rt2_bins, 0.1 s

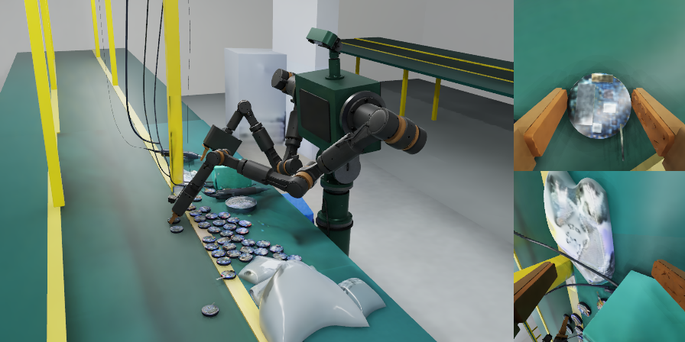R 353 -428 82, 55 0 -83, -83 2 -55, 72. L 587 -80 13, 47 -29 -84, -51 -86 1, 45. Camera 921 1670 832, -33 -88 -34, -94 35 0

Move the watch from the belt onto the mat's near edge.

0 128 128 128 128 128 128 4 128 128 128 128 128 128 114
